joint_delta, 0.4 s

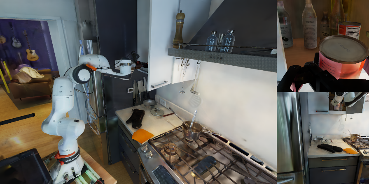R joints 33 16 -38 -86 -90 153 -77, 822 -56 636, 84 -53 -6, -53 -84 -2, 74. Camera -207 -775 867, 70 60 -38, 65 -76 0

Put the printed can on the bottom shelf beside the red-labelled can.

R452556506588541548459461
